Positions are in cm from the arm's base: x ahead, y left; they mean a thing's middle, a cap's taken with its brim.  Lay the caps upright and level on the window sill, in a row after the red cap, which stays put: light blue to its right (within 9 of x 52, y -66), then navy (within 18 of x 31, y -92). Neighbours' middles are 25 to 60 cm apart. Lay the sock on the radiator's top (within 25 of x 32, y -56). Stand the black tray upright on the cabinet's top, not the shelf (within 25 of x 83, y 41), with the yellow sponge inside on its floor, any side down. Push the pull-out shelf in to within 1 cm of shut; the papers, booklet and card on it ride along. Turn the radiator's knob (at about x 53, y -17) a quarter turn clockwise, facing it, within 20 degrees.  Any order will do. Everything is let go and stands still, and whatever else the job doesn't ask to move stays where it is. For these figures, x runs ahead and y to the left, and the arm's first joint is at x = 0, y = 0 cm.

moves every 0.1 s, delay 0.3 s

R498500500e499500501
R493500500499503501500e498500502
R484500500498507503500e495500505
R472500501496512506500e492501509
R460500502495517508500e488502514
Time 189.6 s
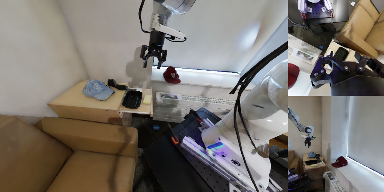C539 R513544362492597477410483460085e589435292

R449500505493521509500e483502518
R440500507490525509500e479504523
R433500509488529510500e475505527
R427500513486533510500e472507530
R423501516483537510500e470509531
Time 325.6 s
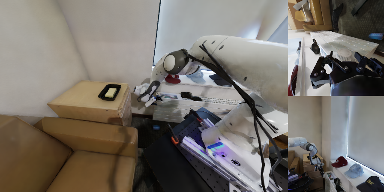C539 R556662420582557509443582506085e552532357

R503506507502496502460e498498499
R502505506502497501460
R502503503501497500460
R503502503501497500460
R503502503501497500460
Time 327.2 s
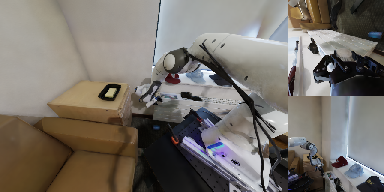C539 R556664421577562512437577506062e554526359

R499505503504499531490
R498505503504499530490
R498504504504500529490
R498504504504500528490
R498504504504500528490
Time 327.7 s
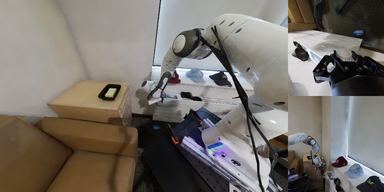C539 R555664421551585514414551509062e564510364

R498504504504500527490
R498503504504500526490
R498503504504500525490
R498503504504500525490
R497503504504500524490
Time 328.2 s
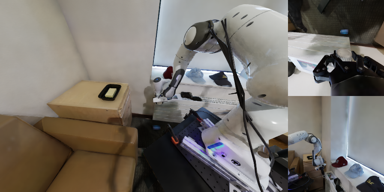C539 R554665421522596517403520510062e576505367

R497502504504500524490
R497502504503501524490
R497502504503501525490
R497502504503501527490
R496501504503501529490
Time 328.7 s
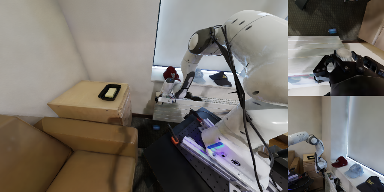C539 R553665421488597522402486510062e591511369

R496501504504501529490
R496501504504501529490
R497501504504501528490
R497501503503501521490
R498502503502501513490
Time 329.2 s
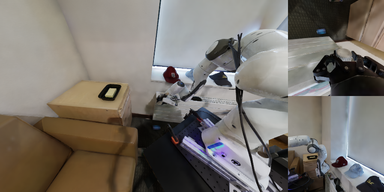C539 R552664421458588524411455509062e617524366

R499502503501501506490
R499503503
R499503503
R499503503
R499503503
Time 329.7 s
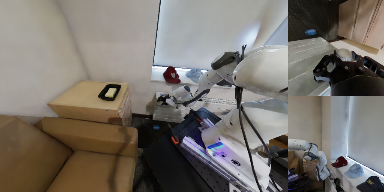C539 R552664421444579526420440508062e626536361

R499503503
R499503503
R499503503
R499503503
R499503503
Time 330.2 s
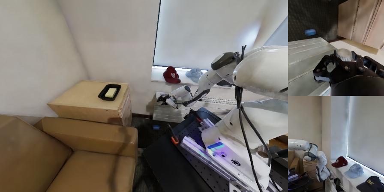C539 R552664421443578526421440508062e626537361

R499503503
R499503503501502500523
R499503503501502499523
R499503503501502499523
R500501506501502499517
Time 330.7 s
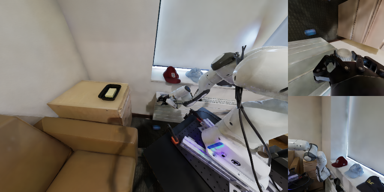C539 R552664421443578526421439508062e626537360

R502496510501502499508
R505493511
R505494509
R504495504
R503496501
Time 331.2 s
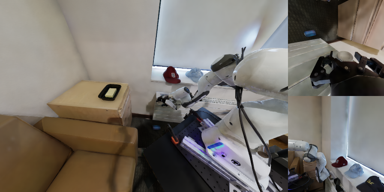C539 R550666420443578526421439509085e626539360

R501497499
R501498498
R500499497
R509480489499499498500
R520461482499499496500
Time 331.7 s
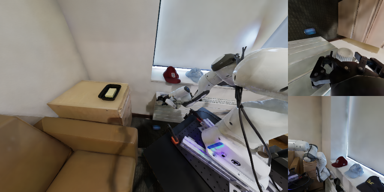C539 R551665423444578528421440509085e627538360

R523441476499499490500
R523426472498499485500
R517417467498498479500
R511436471497498482500
R508435471497500480500
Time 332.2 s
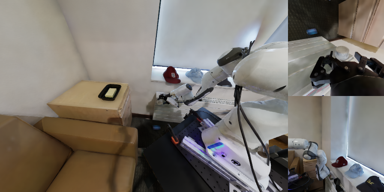C539 R555655420448581527418443510085e631524359

R506456479497501485500
R506472486498502489500
R505485493499502494500
R504494498499502497500
R503499500
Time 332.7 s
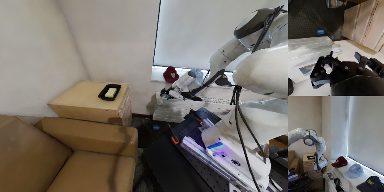C539 R557634412463590524409460508085e629495359

hold
R497499503
R495497504
R496497505
R498497505
